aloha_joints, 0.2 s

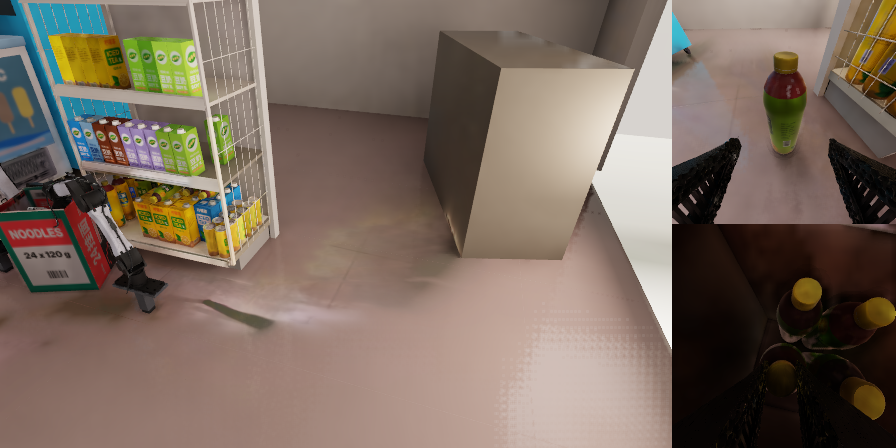R joints 76 121 102 -48 -26 -45, 52 78 125, -33 45 -83, 81 58 -1, 30. L joints -14 99 19 57 0 1, 377 323 69, 90 -23 -38, -25 -97 0, 93. Camera -907 -1571 1074, 80 27 -53, 32 -95 0
[-0.240, 1.721, 0.338, 0.998, 0.001, 0.016, 0.99, 1.319, 2.104, 1.779, -0.842, -0.450, -0.787, 0.32]

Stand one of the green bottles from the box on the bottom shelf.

[-0.240, 1.723, 0.338, 1.001, 0.001, 0.016, 1.00, 1.319, 2.018, 1.764, -0.863, -0.444, -0.711, 0.26]
